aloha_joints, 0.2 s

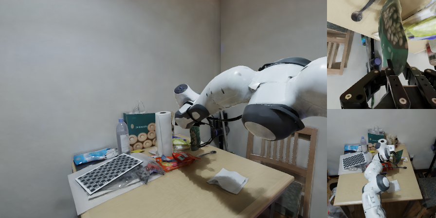R joints 13 69 -47 -54 7 142 57, 872 -255 215, 37 -62 -69, 85 53 -1, 23. Camera 170 464 474, 81 -57 -15, -58 -81 -5
[0.229, 1.197, -0.825, -0.948, 0.128, 2.478, 1.003, 0.26]

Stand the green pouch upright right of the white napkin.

[0.366, 1.011, -0.849, -1.374, 0.125, 2.710, 0.922, 0.00]
